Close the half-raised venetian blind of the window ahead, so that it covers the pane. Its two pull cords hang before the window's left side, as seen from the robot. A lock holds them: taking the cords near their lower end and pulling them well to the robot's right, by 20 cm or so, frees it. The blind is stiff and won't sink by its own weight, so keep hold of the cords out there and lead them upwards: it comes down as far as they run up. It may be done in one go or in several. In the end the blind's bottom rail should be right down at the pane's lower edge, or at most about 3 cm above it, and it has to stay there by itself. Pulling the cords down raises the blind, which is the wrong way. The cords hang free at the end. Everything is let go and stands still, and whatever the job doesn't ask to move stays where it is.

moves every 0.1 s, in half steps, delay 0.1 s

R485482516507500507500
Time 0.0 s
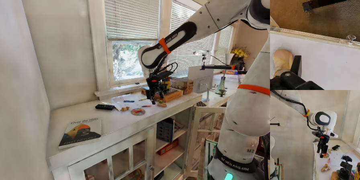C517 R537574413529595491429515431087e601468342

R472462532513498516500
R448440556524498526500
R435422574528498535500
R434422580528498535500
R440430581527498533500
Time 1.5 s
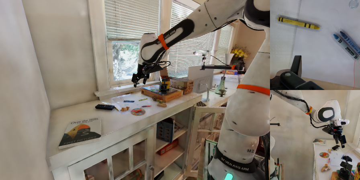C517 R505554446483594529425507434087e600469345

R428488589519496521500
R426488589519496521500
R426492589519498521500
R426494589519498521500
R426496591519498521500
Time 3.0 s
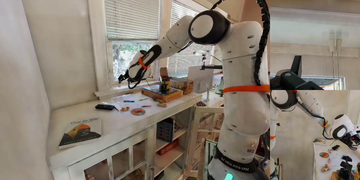C517 R471555484451567555425500433087e574478370

R472494536505498505500
R475492530
R477494529
R479494527
R479496527
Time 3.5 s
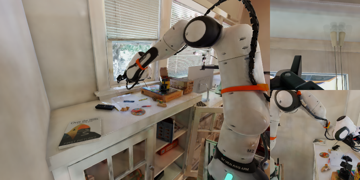C517 R468555488449565556426500433087e572481373

R482496523
R484494520
R489494516
R492494513
R494494511
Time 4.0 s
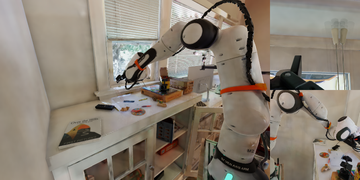C517 R466555490449565557426500433087e570483375

R494494509
R495494507
R495498505
hold
hold
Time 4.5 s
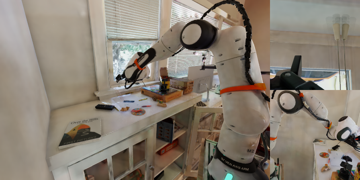C517 R465554491448564557426500433087e570483375

hold
hold
hold
hold
R491502507500500500460
R477506516500500500460
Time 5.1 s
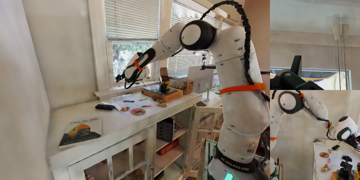C517 R465554492448564557426500433086e569484376

R470510521498500500460
R468512523498498500460
R473510518500500500460
R482506513500500500460
R488502508500500498460
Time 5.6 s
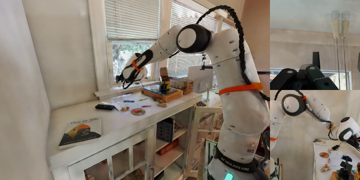C517 R461556494448564556426500432048e567486378

R493500503500500498460
R496498501500500498469
R498500500500500498478
R518500513503502496487
R538502527505504495500
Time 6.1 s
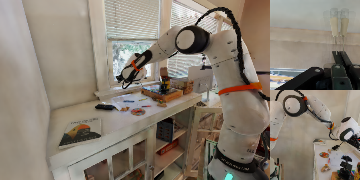C517 R460556495448564556426500432003e566487379

R565500537508508491500
R582498540508510489500
R586498533508512489500
R591496524506514491497
R597494512506518491497
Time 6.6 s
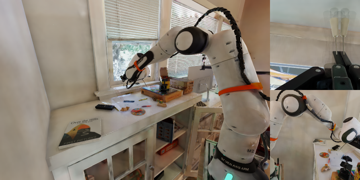C517 R471555504454564562424507436003e567487379

R604492508504520490497
R584494496503516494497
R584492498501516494497
R589490503501518494497
R600488511501522492497
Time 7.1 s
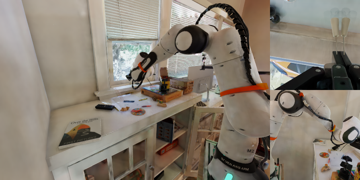C517 R485554510465564568419515444003e567485376

R583490504501518494497
R580488509499516494497
R577486515499516494497
R585482525499516494497
R570486520499514496497
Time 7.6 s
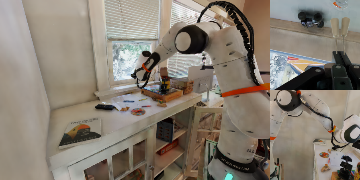C517 R499551516476564573415522452003e567484374

R567456524501510494497
R564424529501508492497
R541382519503504494497
R521346508505498497497
R497326491506490499497
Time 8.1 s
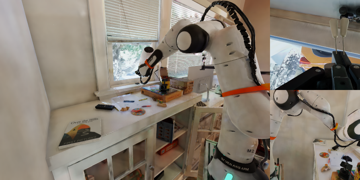C517 R510543523483564575414527457003e570482374

R481320481506484501497
R474320475508478503497
R472322475508474503497
R471324477508472503497
R470326477508472503497
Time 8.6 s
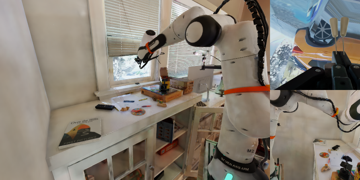C517 R506513521476562575418529450003e577478371

R467324478508472503497
R465324478507472505497
R463324479507474505497
R463322479507478505497
R443340468507484509497
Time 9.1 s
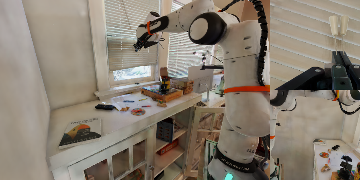C517 R501485517463560571427529438003e579477370

R422360460504488515497
R408412456499494518497
R406454458496498522497
R408486458492502523497
R432494468495504519497
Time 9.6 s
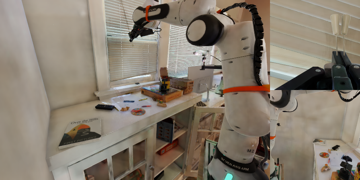C517 R488468507454559567430523432003e577478371

R435492467495504519497
R435490465494504521497
R431490462494504521497
R441488468495506519497
R448486473495506517497
